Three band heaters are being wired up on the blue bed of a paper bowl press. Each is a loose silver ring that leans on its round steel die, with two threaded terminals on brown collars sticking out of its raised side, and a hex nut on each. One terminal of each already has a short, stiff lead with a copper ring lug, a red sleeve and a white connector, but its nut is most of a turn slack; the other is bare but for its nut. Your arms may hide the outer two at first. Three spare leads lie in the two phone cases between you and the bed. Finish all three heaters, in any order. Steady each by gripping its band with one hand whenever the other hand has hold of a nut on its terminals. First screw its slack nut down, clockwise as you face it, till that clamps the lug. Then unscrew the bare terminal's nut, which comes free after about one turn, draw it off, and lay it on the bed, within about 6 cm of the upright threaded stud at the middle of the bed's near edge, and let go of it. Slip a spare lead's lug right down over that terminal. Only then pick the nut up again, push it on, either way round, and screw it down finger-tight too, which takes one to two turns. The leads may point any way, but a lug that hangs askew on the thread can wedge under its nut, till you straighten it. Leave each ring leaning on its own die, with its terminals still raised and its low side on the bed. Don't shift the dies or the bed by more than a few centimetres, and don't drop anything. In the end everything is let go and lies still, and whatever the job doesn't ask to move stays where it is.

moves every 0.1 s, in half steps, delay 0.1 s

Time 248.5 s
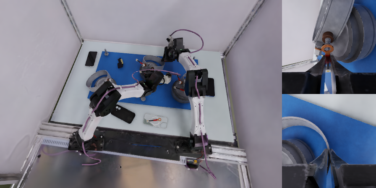C562 R543718435458569559591534525005 L516705401515539591518589459008

hold
L500502502500498500493
L498506502500498502493
L493498505502494502493
L485490508506490503493
L497480510509494495493
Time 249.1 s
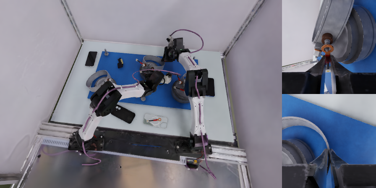C562 R543718435458569559591534525005 L516705401515538591518590460008

L510476513511500489493
L521492506501510492493
L530504500493518495493
L517514494488516503493
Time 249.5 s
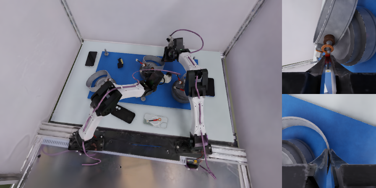C562 R543718435458569559591534525005 L517706402516538591519590460008

L505524487485512512493
L487518490490502515493
L473514491494492517493
L473496497503488510493
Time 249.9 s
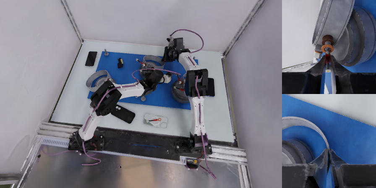C562 R543718435458569560591533525005 L516706403516540590515589458008

L480480504510486501493
L497478506511494495493
L513476509510502487493
L523490503503510490493
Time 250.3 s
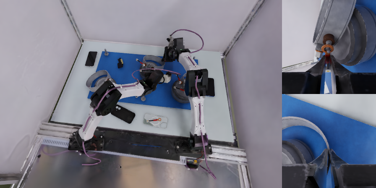C562 R543718435459569560591533525005 L516706403516539591516590459008

L532504498495516493493
L517516494490514501493
L505526489487510510493
L487520491491500513493
